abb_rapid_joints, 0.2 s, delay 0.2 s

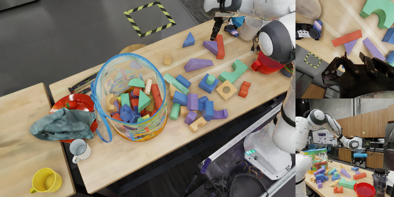R joints 13 22 -35 -115 20 130 -65, 559 -196 107, -1 4 -100, -52 85 4, 54. Camera 83 585 1030, 36 -26 -89, -59 -81 0
MoveAbsJ [13.5,22.0,-35.4,-114.8,20.2,130.1,-64.8], vmax, fine, tool0;
g_MoveTo 54.1;

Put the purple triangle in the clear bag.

MoveAbsJ [11.4,28.6,-32.2,-113.1,22.4,135.7,-63.7], vmax, fine, tool0;
g_MoveTo 54.0;
